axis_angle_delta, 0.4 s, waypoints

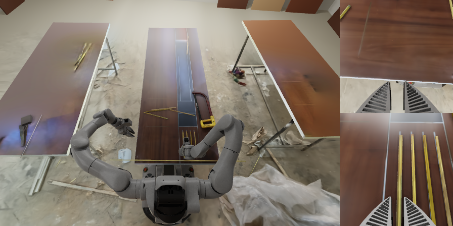R 392 -117 33, 42 2 -91, 3 -100 0, 21. L 508 299 77, 3 -42 -91, -100 -8 1, 25. Camera -179 18 1380, 57 -1 -82, 0 -100 2

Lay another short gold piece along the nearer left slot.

right position: 14.0 7.0 1.8; rotation: 0.08 -0.36 0.93 24.0; gripper: 2.7
left position: 0.0 0.0 0.0; rotation: 0.74 -0.33 0.58 0.1; gripper: 2.6
